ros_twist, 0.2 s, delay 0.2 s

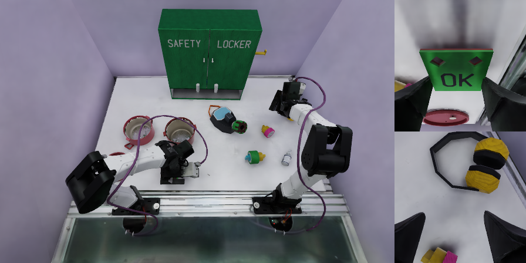R 434 -404 100, 58 -44 -68, -53 -84 10, 81. L 133 177 27, 0 0 -100, -100 1 0, 67. Camera -107 37 850, 49 0 -87, -1 -100 0

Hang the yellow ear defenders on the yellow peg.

right_twist: {linear: {x: 0.017, y: -0.030, z: -0.015}, angular: {x: -0.05, y: 0.08, z: -0.18}}
right_gripper: {position: 0.081}
left_twist: {linear: {x: 0.000, y: 0.000, z: -0.007}, angular: {x: -0.01, y: 0.00, z: -0.01}}
left_gripper: {position: 0.027}
